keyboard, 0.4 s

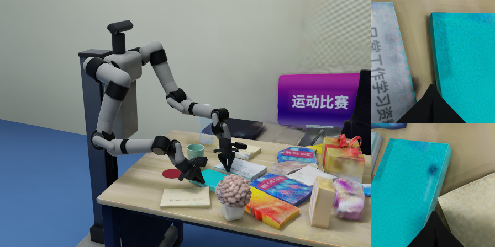R 69 806 1503, 70 71 5, -34 40 -85, 0. L 188 810 1624, 8 84 -53, -75 -30 -59, 0. Camera 847, 0 34 94, 100 0 0

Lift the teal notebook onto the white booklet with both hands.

R> d9 f9 w15 i1 q1 l1 L> a13 f12 s13 k1
